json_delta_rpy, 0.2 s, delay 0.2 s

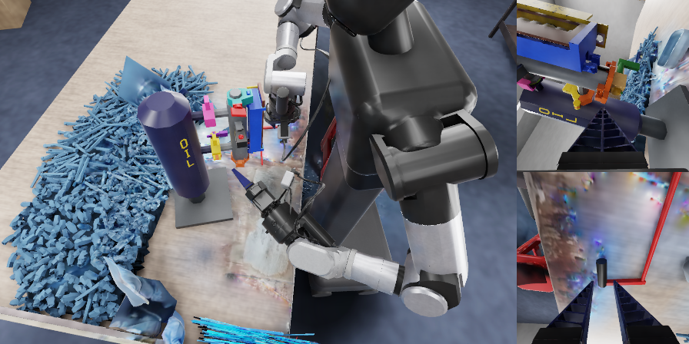R 160 -266 38, -5 -18 -98, 100 -1 -5, 35. L 320 38 210, 59 -80 14, -11 -25 -96, 0. Camera 278 469 887, -3 -53 -85, -100 5 0

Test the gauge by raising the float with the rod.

{"right": {"position": {"x": -0.6, "y": -0.5, "z": -7.2}, "grip": 0.32}, "left": {"position": {"x": -1.0, "y": -1.2, "z": 0.3}}}
